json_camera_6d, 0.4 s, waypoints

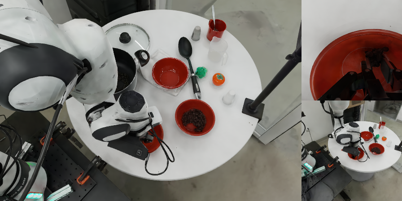R -50 156 952, 1 46 89, -93 -33 18, 23. Camera 950, 0 -46 -89
{"arm": {"position": [-0.050, 0.156, 0.952], "rotation": [-0.374, 0.823, -0.427, -0.927, -0.329, 0.177], "gripper": 0.023}}

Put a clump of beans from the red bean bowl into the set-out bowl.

{"arm": {"position": [-0.051, 0.154, 0.949], "rotation": [-0.373, 0.823, -0.427, -0.928, -0.330, 0.175], "gripper": 0.000}}
